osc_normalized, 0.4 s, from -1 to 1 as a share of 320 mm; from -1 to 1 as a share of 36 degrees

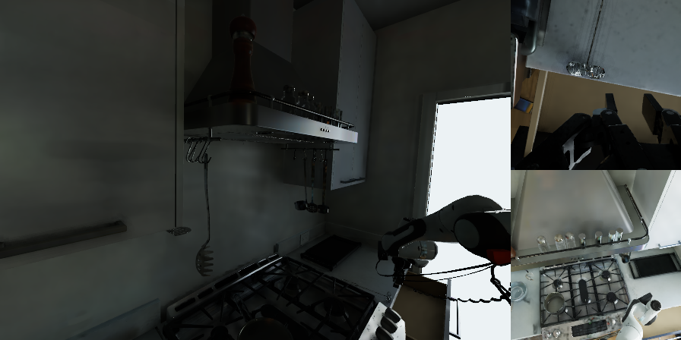R 502 -356 88, 18 -12 -98, 51 -83 20, 32. Camera -15 687 691, 89 -46 -8, -45 -89 3

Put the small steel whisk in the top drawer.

[0.106, 0.099, -0.010, 0.105, 0.123, -0.203, 0.27]
